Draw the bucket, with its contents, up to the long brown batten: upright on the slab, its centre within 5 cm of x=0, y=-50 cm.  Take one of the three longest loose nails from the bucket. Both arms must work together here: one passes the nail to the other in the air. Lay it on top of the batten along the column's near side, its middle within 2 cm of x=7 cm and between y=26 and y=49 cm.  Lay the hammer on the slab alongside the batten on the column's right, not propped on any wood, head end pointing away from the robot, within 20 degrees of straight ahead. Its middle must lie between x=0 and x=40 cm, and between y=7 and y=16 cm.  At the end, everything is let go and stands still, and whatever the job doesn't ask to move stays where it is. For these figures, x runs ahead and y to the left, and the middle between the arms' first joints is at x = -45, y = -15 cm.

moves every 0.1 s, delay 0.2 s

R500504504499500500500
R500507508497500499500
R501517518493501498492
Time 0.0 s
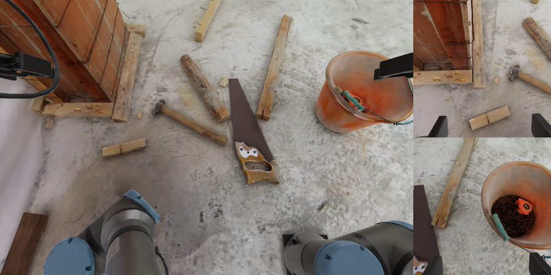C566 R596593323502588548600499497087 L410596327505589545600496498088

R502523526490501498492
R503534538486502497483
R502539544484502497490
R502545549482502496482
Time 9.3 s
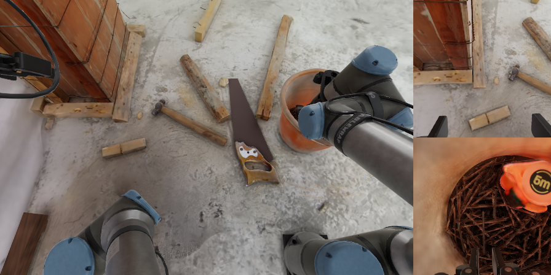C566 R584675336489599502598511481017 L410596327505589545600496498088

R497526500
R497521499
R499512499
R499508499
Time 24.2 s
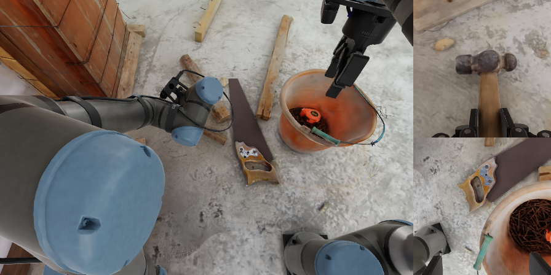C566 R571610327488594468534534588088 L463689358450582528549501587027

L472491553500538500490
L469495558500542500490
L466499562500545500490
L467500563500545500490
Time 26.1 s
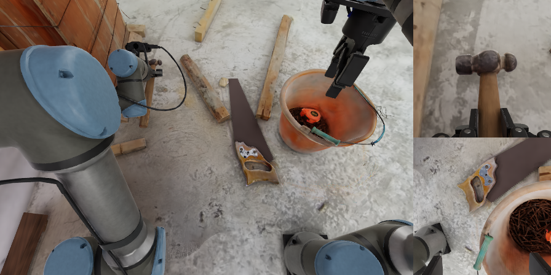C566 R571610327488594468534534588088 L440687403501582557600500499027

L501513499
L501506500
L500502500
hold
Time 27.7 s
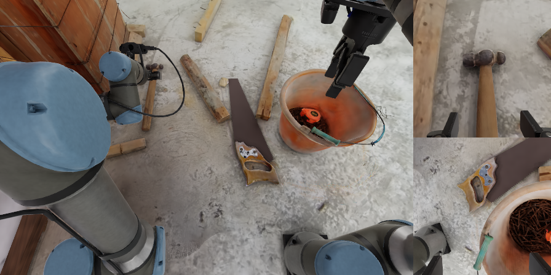C566 R571610327488594468534534588088 L440676392501582557600500499069

L500482487500500500505
L500493494
L500498497
hold
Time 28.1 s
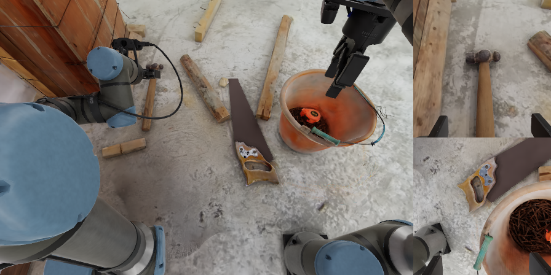C566 R571610327488594468534534588088 L440666385501582557600500499087

hold
hold
hold
hold
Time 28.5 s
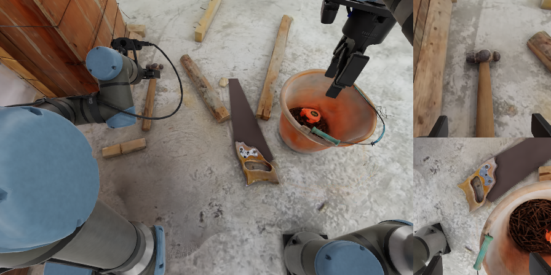C566 R571610327488594468534534588088 L440666385501582557600500499087

hold
hold
hold
hold
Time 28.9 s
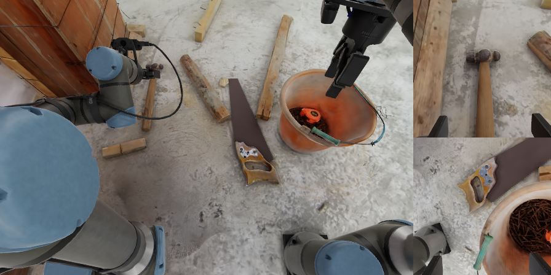C566 R571610327488594468534534588088 L440666385501582557600500499087

hold
hold
hold
hold
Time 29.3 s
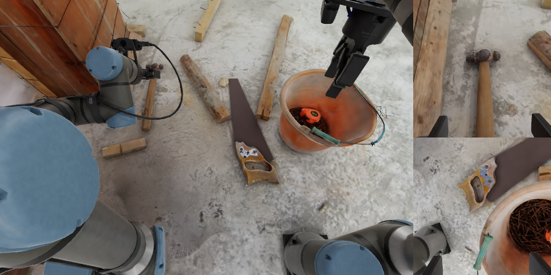C566 R571610327488594468534534588088 L440666384501582557600500499087

done
